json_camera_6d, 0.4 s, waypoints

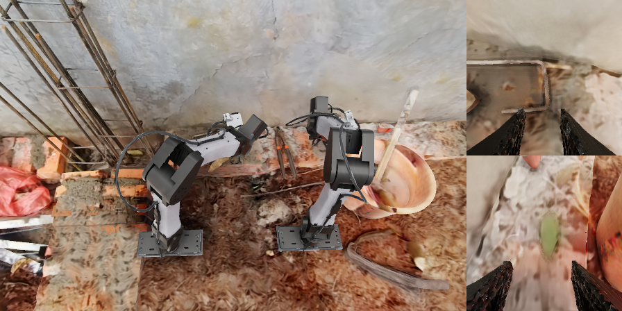R 395 -59 1036, 69 17 70, 26 85 -46, 60. L -4 -61 1031, -17 -18 97, 97 -21 13, 37. Camera 948, 0 -46 -89
{"right": {"position": [0.395, -0.059, 1.036], "rotation": [0.676, -0.504, -0.537, 0.263, 0.846, -0.464], "gripper": 0.060}, "left": {"position": [-0.004, -0.061, 1.031], "rotation": [-0.176, -0.962, -0.209, 0.970, -0.205, 0.128], "gripper": 0.037}}

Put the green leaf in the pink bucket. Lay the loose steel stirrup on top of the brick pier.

{"right": {"position": [0.409, -0.060, 1.037], "rotation": [0.649, -0.471, -0.597, 0.196, 0.862, -0.467], "gripper": 0.059}, "left": {"position": [0.004, -0.071, 1.035], "rotation": [-0.186, -0.951, -0.248, 0.966, -0.223, 0.131], "gripper": 0.036}}
